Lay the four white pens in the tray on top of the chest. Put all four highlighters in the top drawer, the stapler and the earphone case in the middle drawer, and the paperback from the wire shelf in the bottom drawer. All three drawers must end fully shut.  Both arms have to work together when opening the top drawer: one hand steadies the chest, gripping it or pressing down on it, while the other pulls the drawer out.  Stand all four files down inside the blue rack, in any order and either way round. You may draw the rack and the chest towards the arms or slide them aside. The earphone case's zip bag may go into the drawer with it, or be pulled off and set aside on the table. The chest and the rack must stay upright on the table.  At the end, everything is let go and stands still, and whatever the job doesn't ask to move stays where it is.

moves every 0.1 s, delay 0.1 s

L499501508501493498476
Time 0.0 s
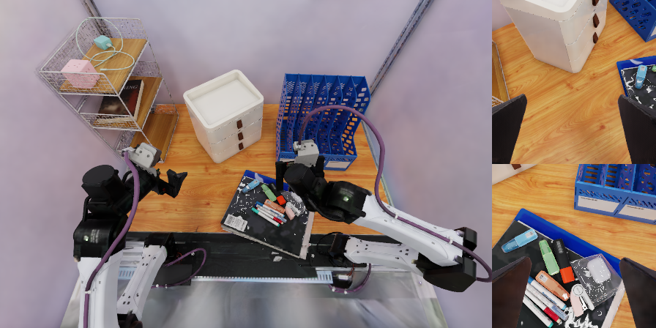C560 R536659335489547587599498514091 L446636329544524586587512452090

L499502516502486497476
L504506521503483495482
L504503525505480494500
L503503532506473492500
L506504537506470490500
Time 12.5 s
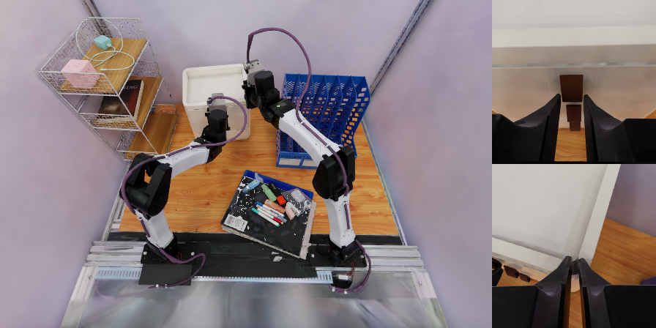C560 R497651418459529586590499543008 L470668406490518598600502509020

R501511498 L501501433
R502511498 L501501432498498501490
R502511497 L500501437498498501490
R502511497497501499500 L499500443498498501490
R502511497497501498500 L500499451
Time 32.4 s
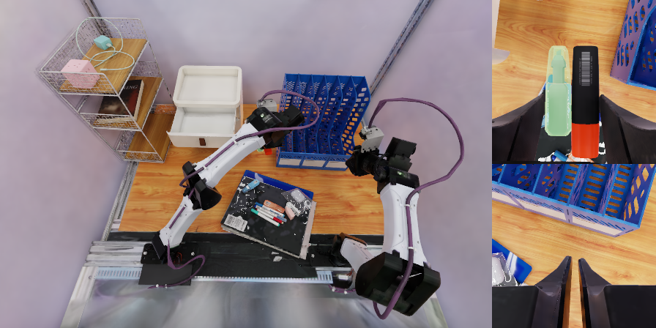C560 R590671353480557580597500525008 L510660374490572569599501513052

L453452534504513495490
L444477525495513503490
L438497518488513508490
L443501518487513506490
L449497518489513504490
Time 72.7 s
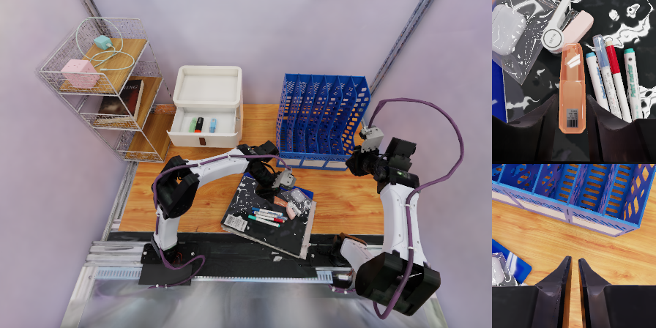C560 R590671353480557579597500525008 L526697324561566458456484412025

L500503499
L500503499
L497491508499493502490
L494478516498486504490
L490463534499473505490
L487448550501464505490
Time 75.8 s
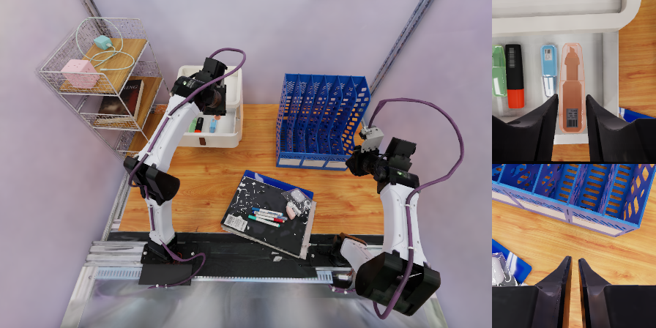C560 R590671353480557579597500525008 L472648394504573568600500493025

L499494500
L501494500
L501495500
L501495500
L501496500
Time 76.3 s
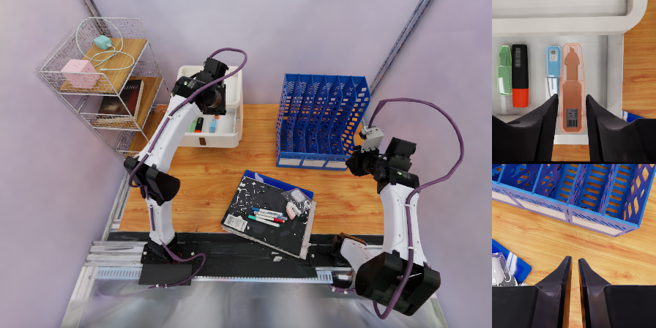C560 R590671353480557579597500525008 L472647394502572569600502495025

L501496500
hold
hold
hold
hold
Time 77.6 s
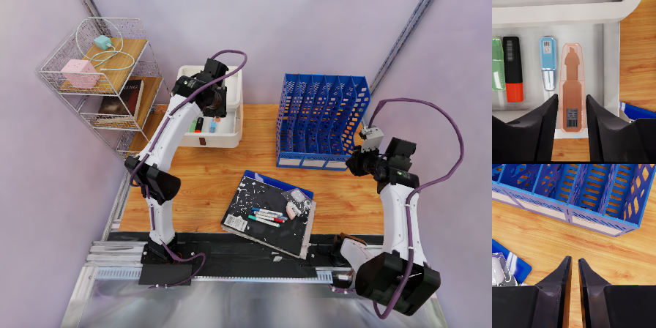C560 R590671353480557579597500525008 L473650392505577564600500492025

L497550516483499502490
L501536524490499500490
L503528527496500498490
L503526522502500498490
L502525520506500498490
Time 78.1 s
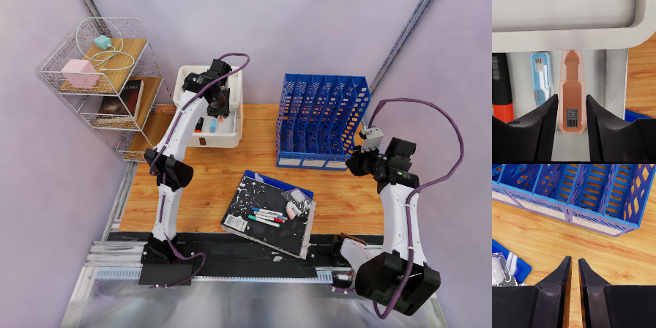C560 R590671353480557579597500525008 L475659400505581558600500493025

L501525517510499498490
L501510519516499496490
L498508510517500497490
L494514501514500500490
L494514501509500501490
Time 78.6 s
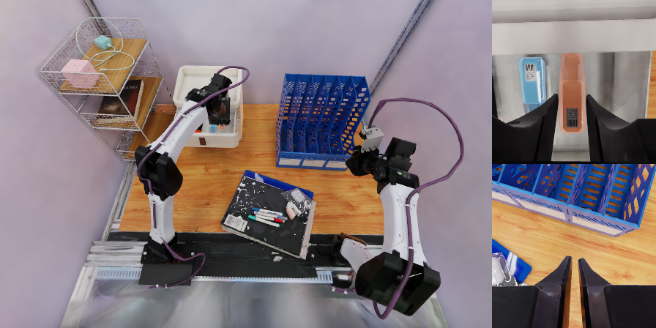C560 R590671353480557579597500525008 L473670398505578563600499493025

L497510506507500502490
L501506511505500501514
L500508507503501502513
L499510503501501502512
L498512501
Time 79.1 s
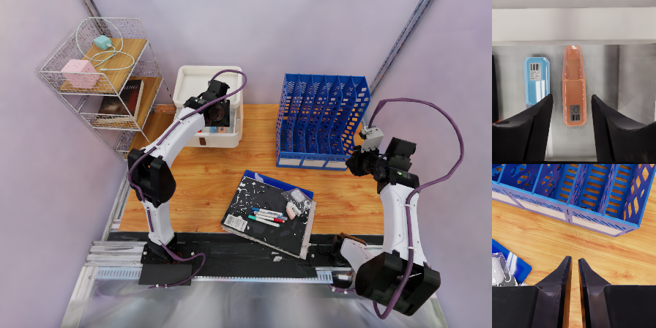C560 R590671353480557579597500525008 L473670400505573568600498494037

L498511500499501503500
L499506500
hold
L498494494498500501500
L495488487495500502500
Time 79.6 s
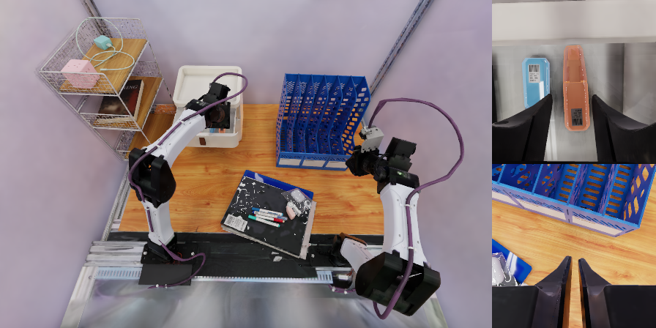C560 R590671353480557579597500525008 L472672400504574568600501493037

L494474483495500503500
L494459480495499503500
L501442483500500501540
L507435484502501500540
L529451481503512496534
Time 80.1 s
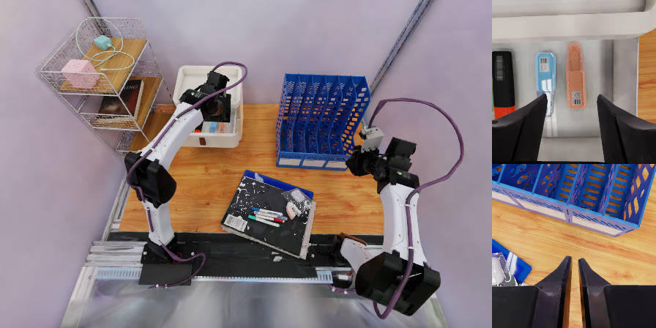C560 R590671353480557579597500525008 L473654397505570571600501492076

L549471478502523494507
L567500471498531494500
L578504467499536493500
L580502461502539490500
L577497455505542487500
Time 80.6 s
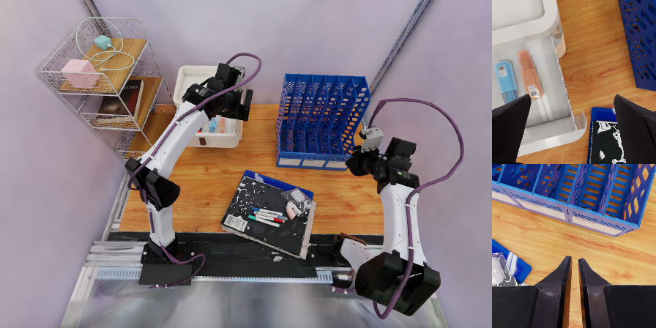C560 R590671353480557579597500525008 L492647389528567569594496466081

L560499449506541486500
L546500447507539485500
L529507444506537486500
L520513442506536486500
L515520437506538487500
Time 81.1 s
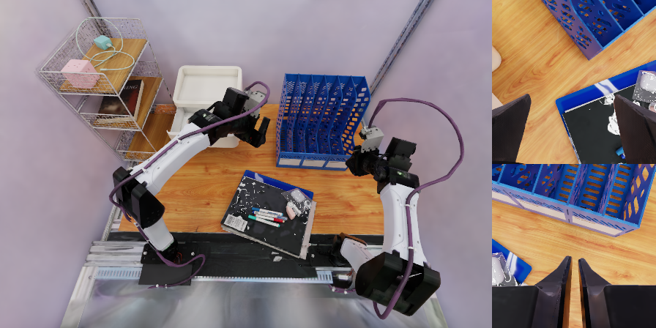C560 R590671353480557579597500525008 L508656366563561548567488427082

L513524433505539487500
L512526429505540486500
L511528427505541486500
L509529425504541486500
L508529425504542486500
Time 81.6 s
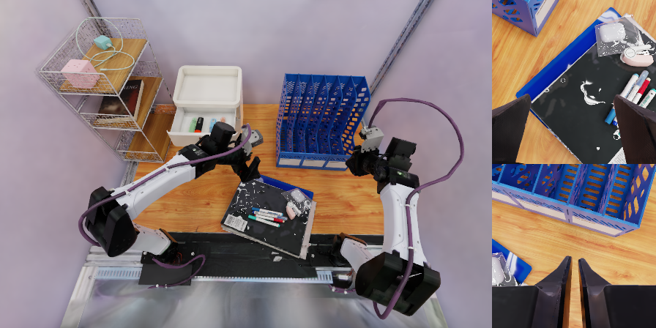C560 R590671353480557579597500525008 L507669343581554522535486407082

L507530425504542486500
L505532424504543485500
L502539434500539488500
L498546443496534491500
L499531464495524494500
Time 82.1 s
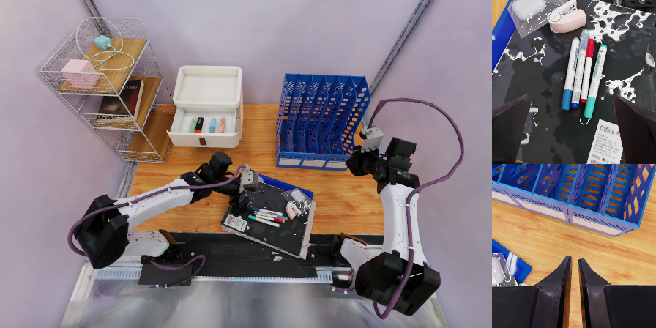C560 R590671353480557579597500525008 L506686317588545486490488401082

L500519477495516496500
L502504486496511496500
L502499489496508496500
L501501489494507498500
L500502489493506499500
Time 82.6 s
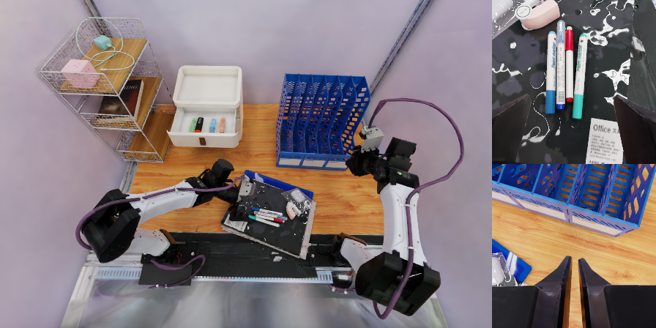C560 R590671353480557579597500525008 L506691312587542475477490403082

L500503490493505499500
L500501493495503500500
L500499495497502500500
L500499498
hold
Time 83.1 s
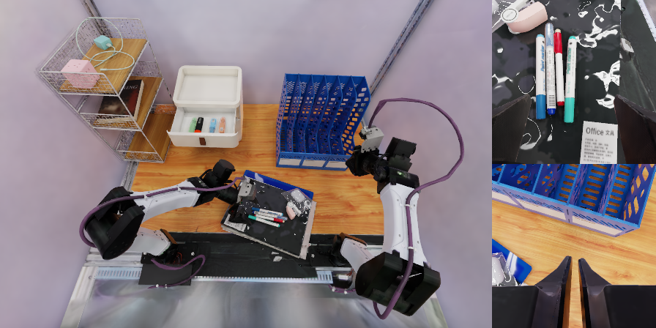C560 R590671353480557579597500525008 L506692310586540469472486405082

hold
hold
hold
hold
hold
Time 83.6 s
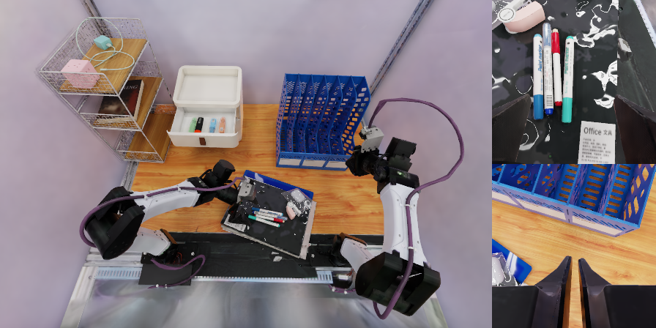C560 R590671353480557579597500525008 L506692309586540468472484405082

L501499502
L501499502
L501499502
hold
hold
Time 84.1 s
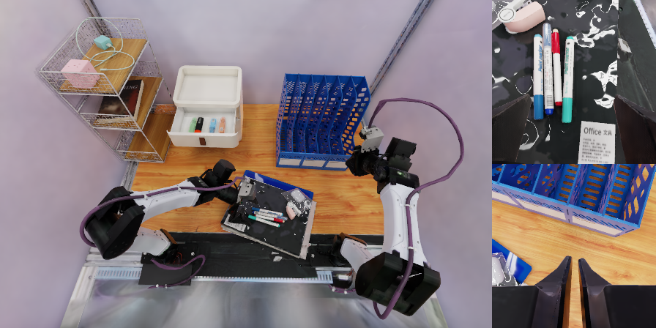C560 R590671353480557579597500525008 L506692309586540468472484405082

L491506497501499500492
L482511493501499499492
L473518490501499499494
L468521488502498499500
L477516492503499497500
L486513494503500496500
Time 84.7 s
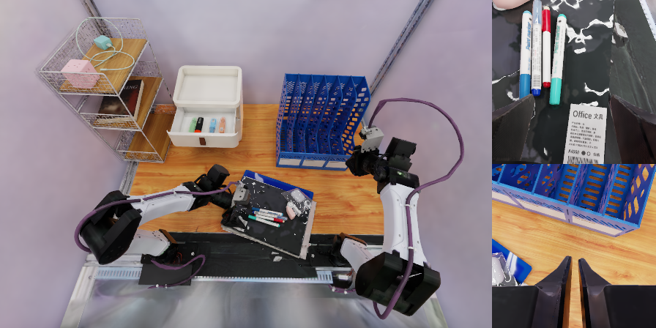C560 R590671353480557579597500525008 L499698306586542470475482405074

L493513494502501496500
L495515494501501497500
L496513495
L497509496
L506503497501500497500
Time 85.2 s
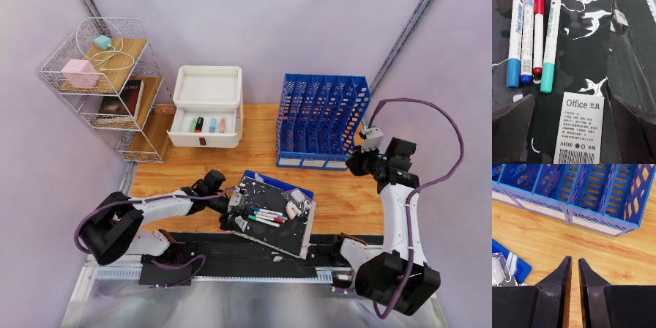C560 R590671353480557579597500525008 L498701305586541470475483405074

L516499497502499496500
L520502493501499497500
L520505490500500499500
L513508502500499501500
L508510514
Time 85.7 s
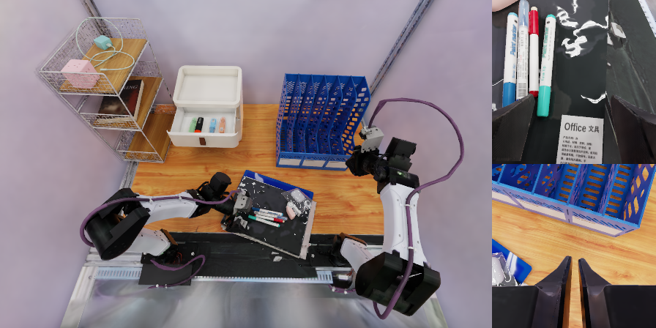C560 R590671353480557579597500525008 L504702302586539467471484406074

L507507527501497501500
L508505533501497500500
L504504525501497500500
L500502513
L505499499501500498475
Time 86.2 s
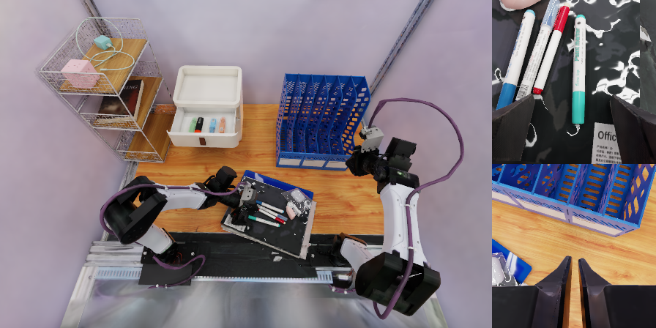C560 R590671353480557579597500525008 L507704311586540470475483405074

L512497494501499498475
L519497492501499498481
L523498492
L523500495502498499500
L524499499502497498500
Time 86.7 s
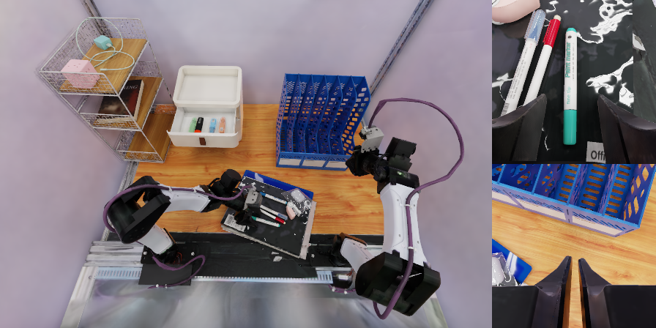C560 R590671353480557579597500525008 L512704307586540467472483406050

L517503500502497499500
L509507501501497500500
L503507503501496501500
L500507503500497501500
L499507502500497502500
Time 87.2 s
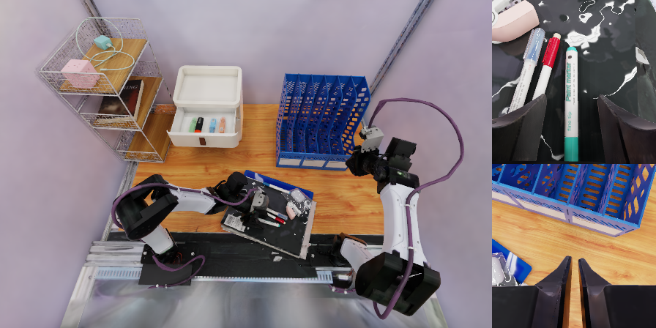C560 R590671353480557579597500525008 L517704306586539467471485405049

L499506502500497502500
L498506502500497502500
L498506501500497502500
L498506501500497502500
L497506500
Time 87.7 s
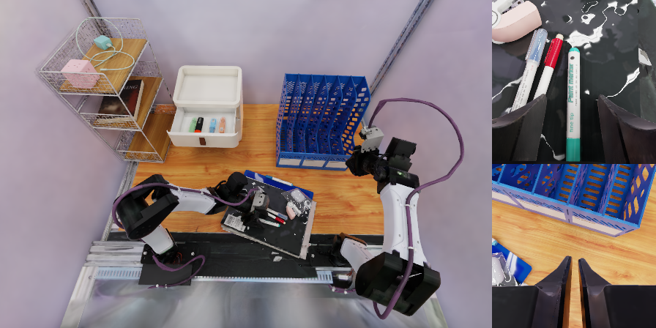C560 R590671353480557579597500525008 L517704306587539469472485405049

L497506500
L496506499
L496505498
L496505498
L496505498
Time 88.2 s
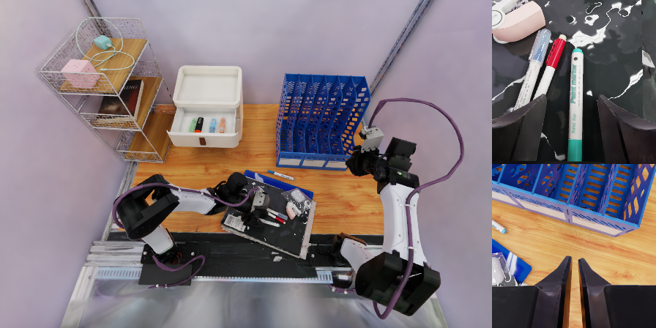C560 R590671353480557579597500525008 L518704307587539470474485405049

L496505498
L496505498
L496505498499500502460
L496505498499500502460
L497505499499500502463
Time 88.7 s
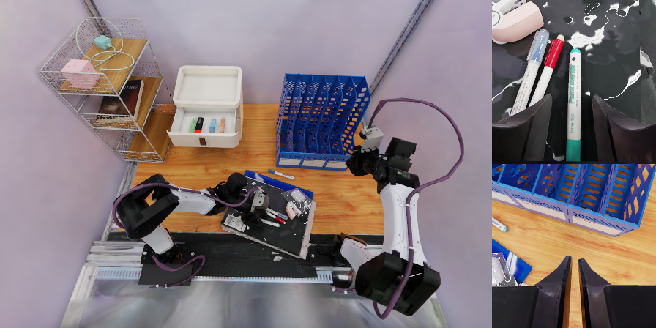C560 R590671353480557579597500525008 L518704306587538470473485405025

L497505500500500502489
L497505500500500502490
L497505500500500502490
L497505500
L495498499498500505490
L492490498496500507490
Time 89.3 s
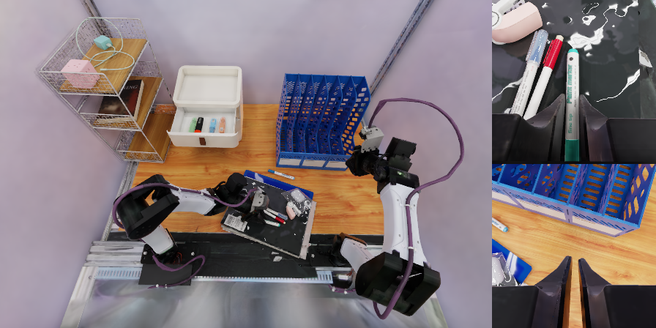C560 R590671353480557579597500525008 L518704306587538469473485405012

L497475503498500504490
L502461506500500500490
L506463506501500497490
L510464507502501494490
L513466509504501491490
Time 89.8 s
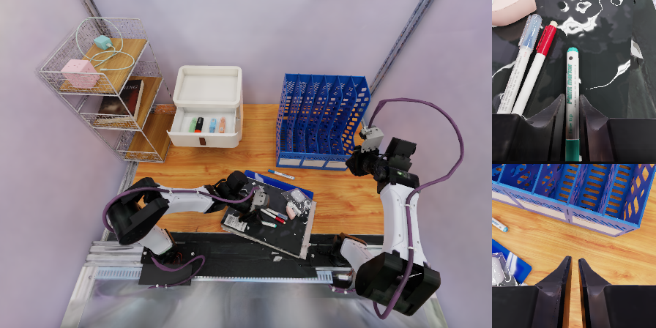C560 R590671353480557579597500525008 L514703305583547469477478405012

L515466509504501489490
L515466509505501489490
L515466509505501488490
L515467509505501489490
L513472508504501490490
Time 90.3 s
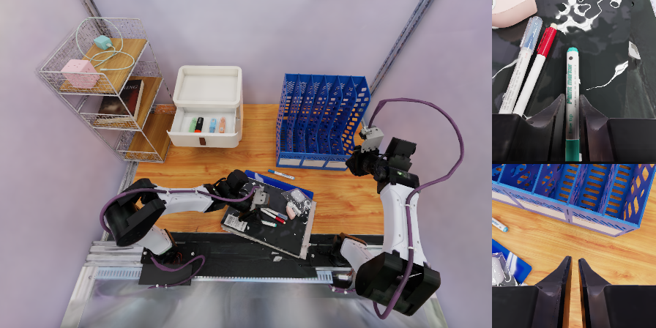C560 R590671353480557579597500525008 L515699306584545470476481405012

L509482505502502492490
L505491501500502495490
L502497498499502497490
L501500497
L500501498
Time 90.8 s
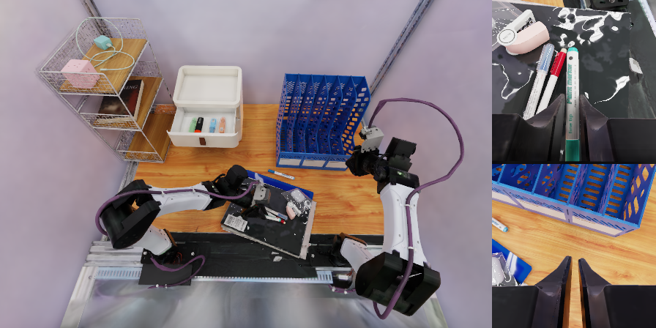C560 R590671353480557579597500525008 L518694308587540470474485405012

L499503498
L499504499
L499505499
L499505499
L499505499
L499505499
L499505499
L499504499
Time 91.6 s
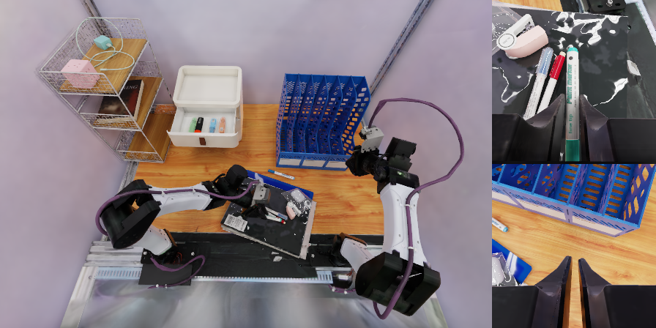C560 R590671353480557579597500525008 L518694308587539469473485405012

L499503499
L499502500
L495493510498495504490
L492483520497489506490
L489469542498480506490
L490454561501473504490
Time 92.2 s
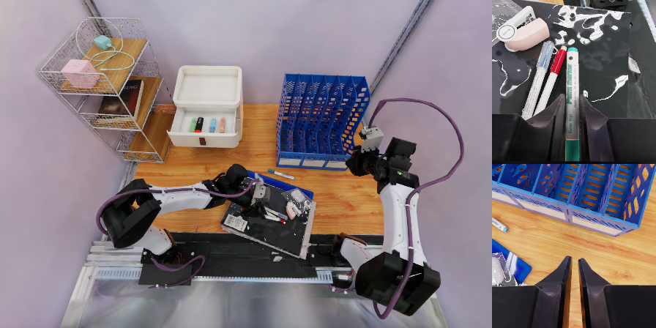C560 R590671353480557579597500525008 L516694310586541471478481404012

L489446572504469503490
L488447574504468503490
L485451573502467504490
L483453572502467505490
L482453573502466505490
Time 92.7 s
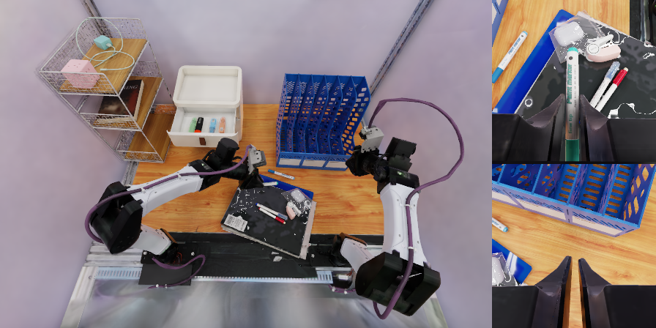C560 R590671353480557579597500525008 L514676336590543504512485402012

L482454573502466505490
L481459573500465506490
L479464574499465506490
L476464574499464506490
L473462574501464505490
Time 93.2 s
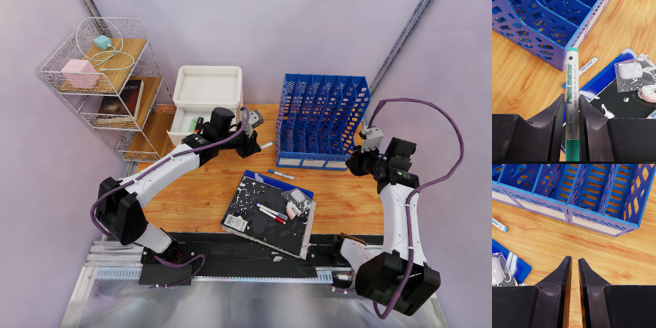C560 R590671353480557579597500525008 L511657363581543539547490412012

L465464574502463505490
L458466574503462504490
L446475571503462504490
L438482569503463504490
L435489561502466504490
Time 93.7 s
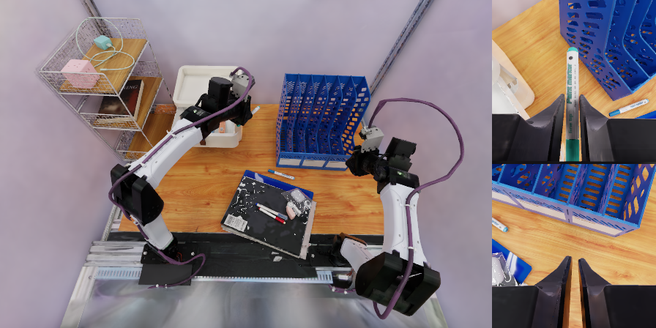C560 R590671353480557579597500525008 L501645391558543569578494437012

L437491555502468503490
L438492550502469503490
L439491548502469503490
L437490551503468503490
L434491554503467503490
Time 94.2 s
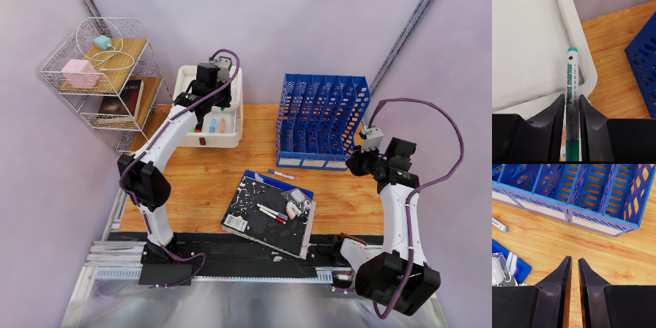C560 R590671353480557579597500525008 L480644412530544585595498468012

L439498559504475503490
L446505561503483502490
L459510550503490502490
L471511538504493501490
L484514517502496502490
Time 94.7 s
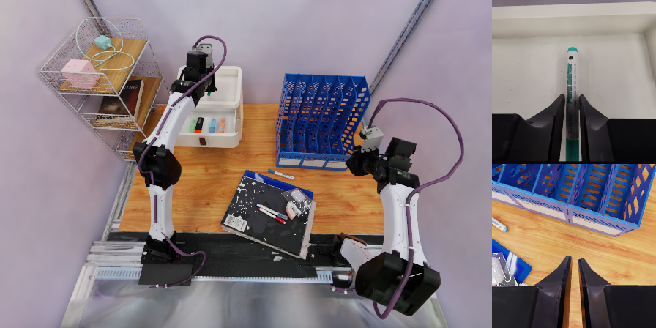C560 R590671353480557579597500525008 L461649435508541591600499492012

L493509506502498502490
L497500502504499501490
L497497500503499502490
L496497496
L496497496
